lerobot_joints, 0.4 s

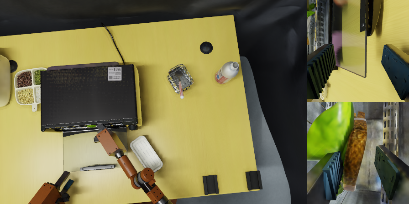R joints 116 -96 -144 -66 -28 6 -44, 449 168 122, 68 72 -14, 9 10 99, 33. L joints -27 -88 121 -124 67 17 25, 196 236 78, 78 -21 -58, -62 -19 -76, 51. Camera 427 -65 1100, 14 3 -99, 20 -98 0
{"right_j1.pos": 115.9, "right_j2.pos": -95.9, "right_j3.pos": -144.0, "right_j4.pos": -65.8, "right_j5.pos": -28.2, "right_j6.pos": 6.1, "right_j7.pos": -43.9, "right_grip.pos": 37, "left_j1.pos": -27.4, "left_j2.pos": -88.4, "left_j3.pos": 120.5, "left_j4.pos": -123.8, "left_j5.pos": 66.7, "left_j6.pos": 17.3, "left_j7.pos": 25.2, "left_grip.pos": 58}

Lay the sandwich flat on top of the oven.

{"right_j1.pos": 117.7, "right_j2.pos": -95.5, "right_j3.pos": -145.9, "right_j4.pos": -67.9, "right_j5.pos": -26.1, "right_j6.pos": 9.0, "right_j7.pos": -43.9, "right_grip.pos": 7, "left_j1.pos": -27.4, "left_j2.pos": -88.4, "left_j3.pos": 120.5, "left_j4.pos": -123.8, "left_j5.pos": 66.7, "left_j6.pos": 17.3, "left_j7.pos": 25.2, "left_grip.pos": 57}
